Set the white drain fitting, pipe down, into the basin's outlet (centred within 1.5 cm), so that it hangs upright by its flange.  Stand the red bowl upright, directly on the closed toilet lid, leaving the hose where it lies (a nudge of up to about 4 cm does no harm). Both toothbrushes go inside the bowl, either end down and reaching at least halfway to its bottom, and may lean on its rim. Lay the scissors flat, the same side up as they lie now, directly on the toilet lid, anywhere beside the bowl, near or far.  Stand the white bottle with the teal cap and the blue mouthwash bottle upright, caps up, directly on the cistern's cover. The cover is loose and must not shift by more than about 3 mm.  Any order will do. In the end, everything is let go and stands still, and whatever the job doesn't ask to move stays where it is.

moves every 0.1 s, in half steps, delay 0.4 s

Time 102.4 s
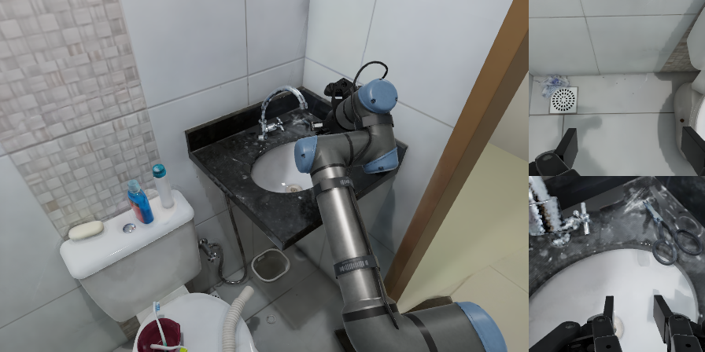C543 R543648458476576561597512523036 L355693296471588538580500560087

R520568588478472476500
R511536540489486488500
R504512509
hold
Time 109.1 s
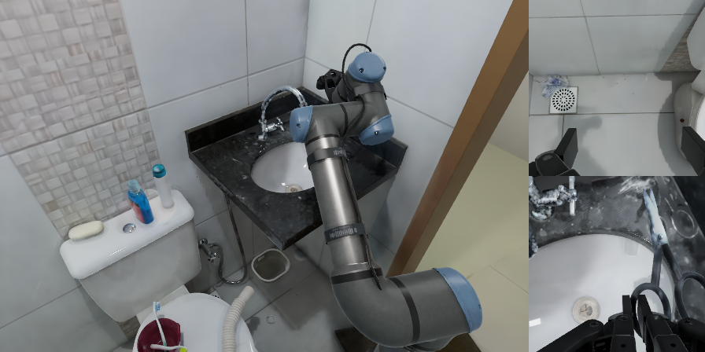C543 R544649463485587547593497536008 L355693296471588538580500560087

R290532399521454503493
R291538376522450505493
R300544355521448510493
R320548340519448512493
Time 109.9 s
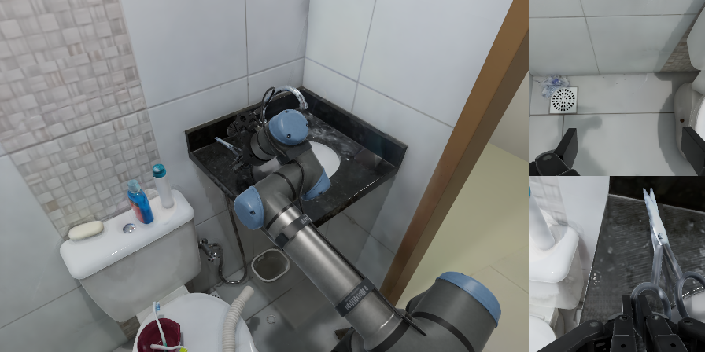C543 R478660433456575549564488576008 L355693296471588538580500560087

R435546361509464514493
R455538383507470511493
R470530413504478509493
R484516448501486506493
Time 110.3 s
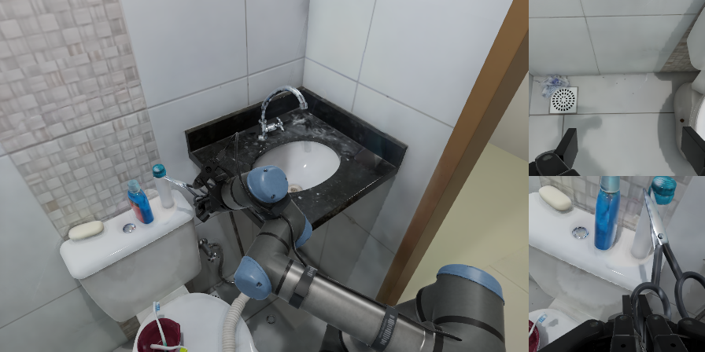C543 R454670403437566541541484590008 L355693296471588538580500560087

R493506479501494504493
R499498494
hold
hold
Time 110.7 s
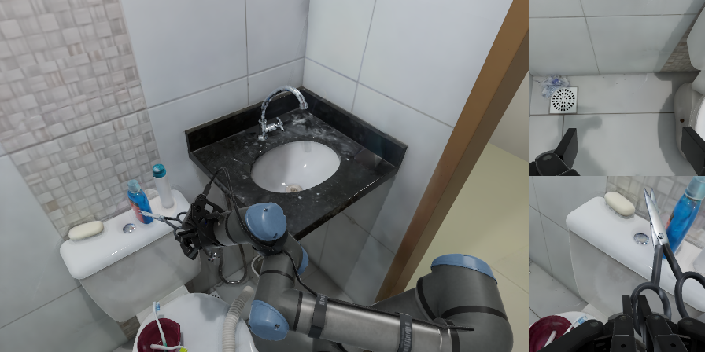C543 R446677383426560531526483595008 L355693296471588538580500560087

hold
hold
R490528500497500497493
R465606500493500487493
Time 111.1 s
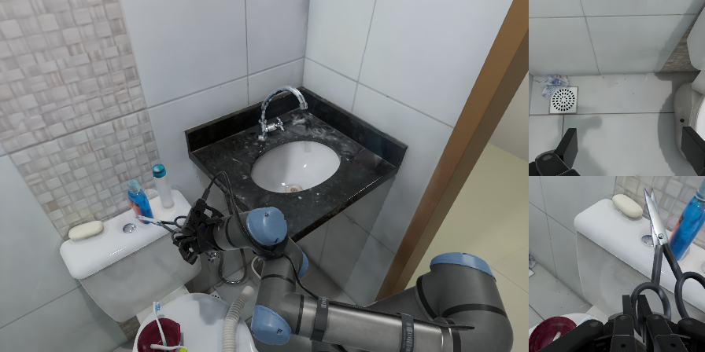C543 R445678381425559530524483595008 L355693296471588538580500560087

R442714497487502472493
R444810490483502461493
R469722489487502470493
R500742482485502469493
R533758474484502465493
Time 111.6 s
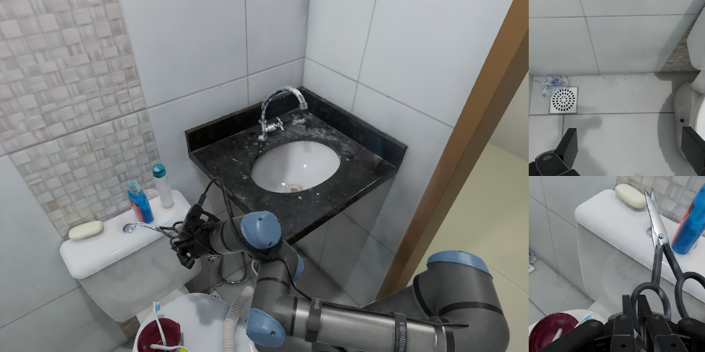C543 R442689381428563529524484596008 L355693296471588538580500560087

R536736477485502469493
R556692475487502472493
R564658477488504476493
R574664475490504474493
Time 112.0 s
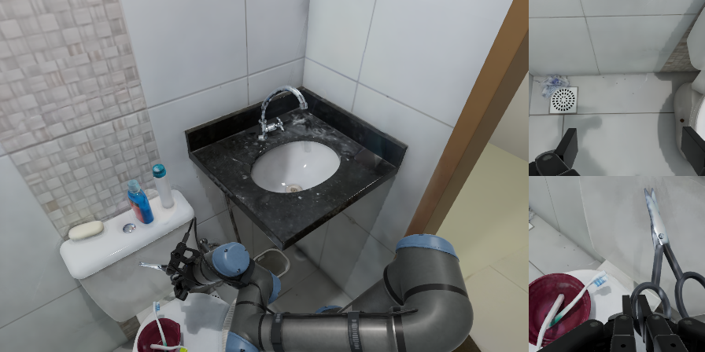C543 R437734379443579523522488597008 L355693296471588538580500560087

R536568488495502489493
R509516496
hold
hold
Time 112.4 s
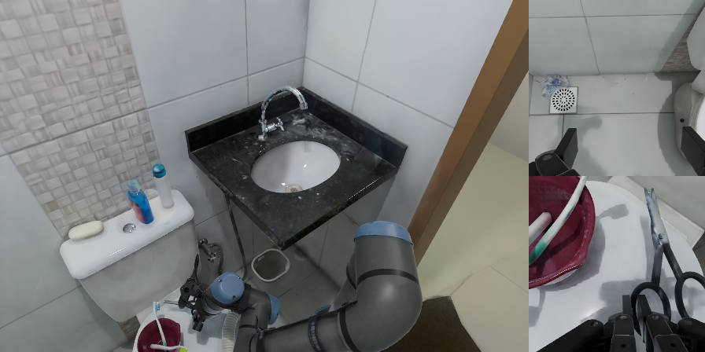C543 R448773374460590516522492597008 L355693296471588538580500560087

hold
R498508500
R498518500
R500526500
R502528500
R500522500
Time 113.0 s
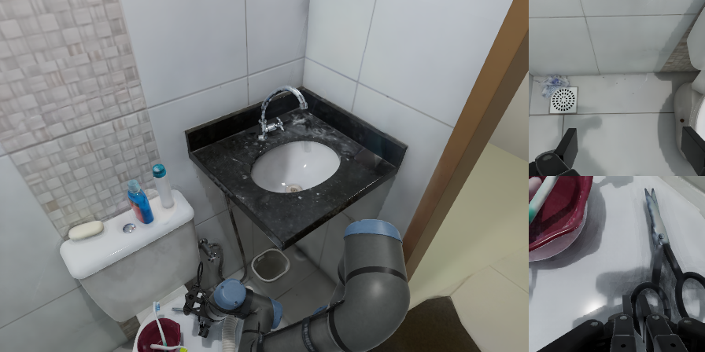C543 R451778373463592515522493597008 L355693296471588538580500560087

R500518500
R500510500
R502506500
R500500500500500500514
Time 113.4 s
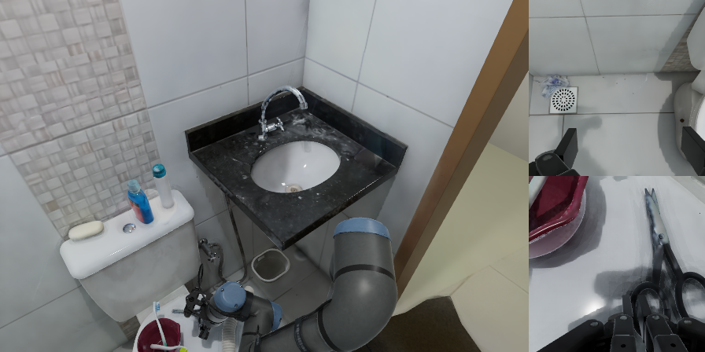C543 R451782373463592515522493597008 L355693296471588538580500560087

R500500500500500500511
R500500500500500500511
hold
hold
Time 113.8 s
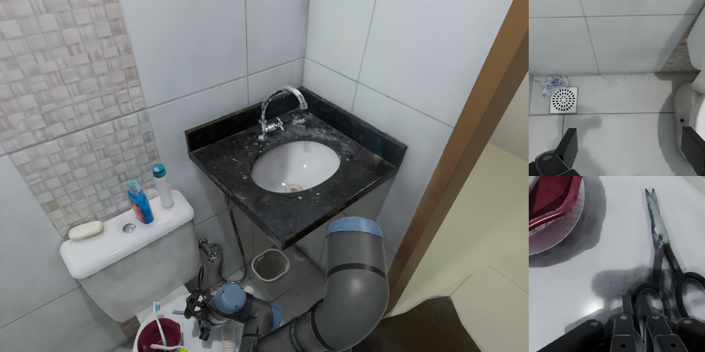C543 R451784373463592515522493597008 L355693296471588538580500560087

hold
hold
hold
hold
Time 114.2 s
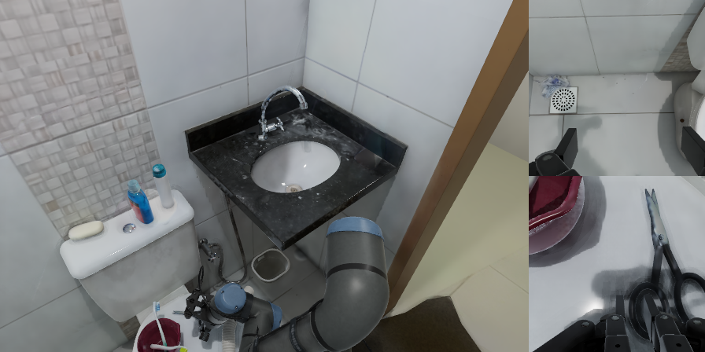C543 R451784373463592515522493597019 L355693296471588538580500560087

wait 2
R500492500
R500484500
R500476500
R500474500
R500472500
R500472500
R498472500500500500529
R498472500500500500529
R500474500500500500540
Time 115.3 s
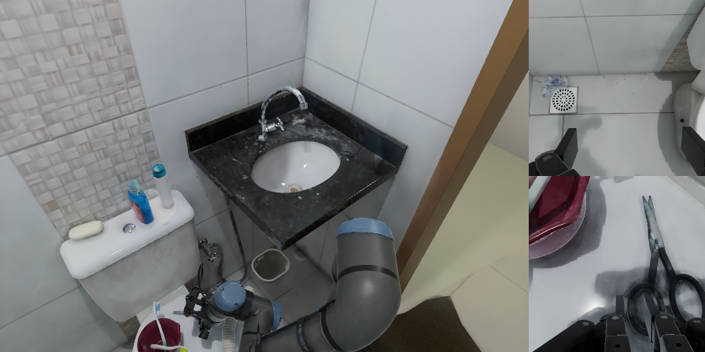C543 R451780373463592515522493597019 L355693296471588538580500560087

R500478500500500500540
R500488500500500500536
R500494500500500500523
R500500500500500500510
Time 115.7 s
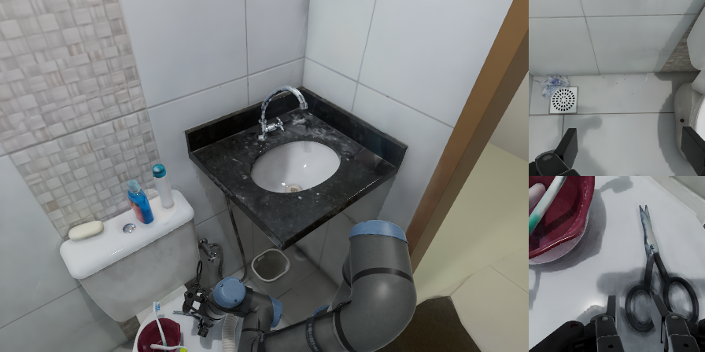C543 R451776373463592515522493597032 L355693296471588538580500560087

hold
hold
hold
hold
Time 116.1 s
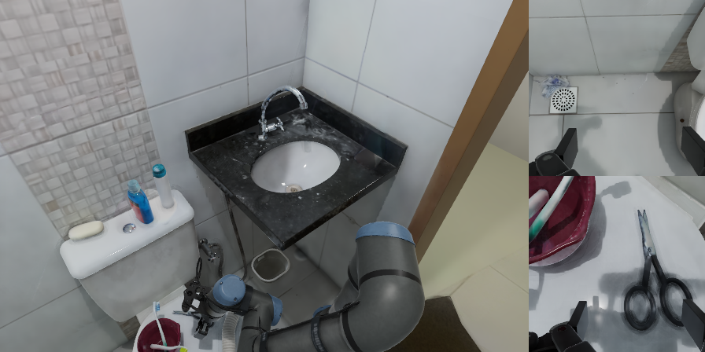C543 R451773373463591515522493597081 L355693296471588538580500560087

hold
hold
hold
hold
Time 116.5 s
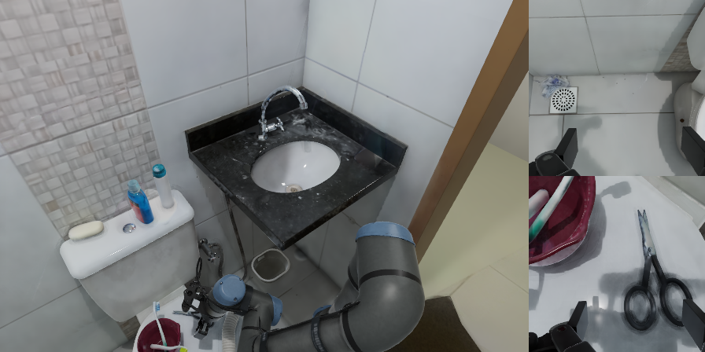C543 R451773373463591515522493597081 L355693296471588538580500560087

hold
hold
hold
hold
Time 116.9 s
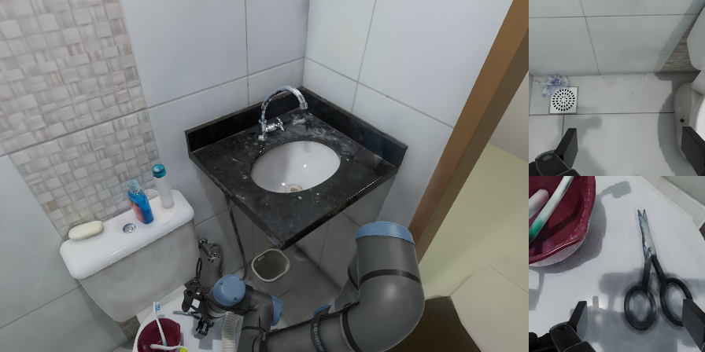C543 R451773373463591515522493597081 L355693296471588538580500560087

hold
hold
hold
hold
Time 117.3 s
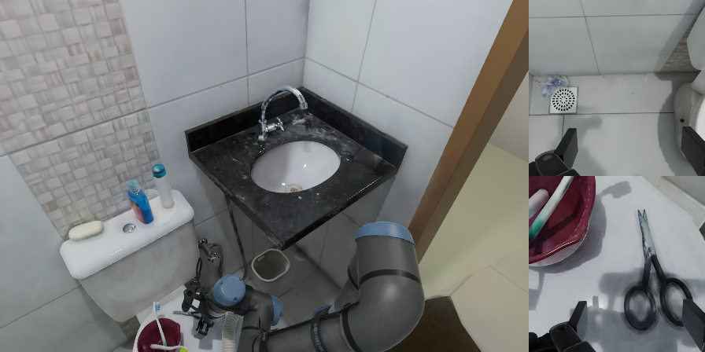C543 R451773373463591515522493597081 L355693296471588538580500560087

done
